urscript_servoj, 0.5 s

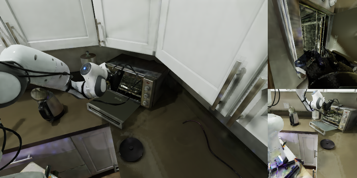R joints 35 16 -36 -125 -12 185 -64, 726 10 197, 72 -11 -68, -67 11 -73, 30. Camera 78 -391 726, 72 32 -61, 40 -91 0
servoj([0.6084, 0.2876, -0.6286, -2.1733, -0.2109, 3.2261, -1.1119])
rq_move(169)

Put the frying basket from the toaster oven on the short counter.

servoj([0.3590, 0.4892, -0.4022, -1.9822, -0.1954, 3.2764, -1.1177])
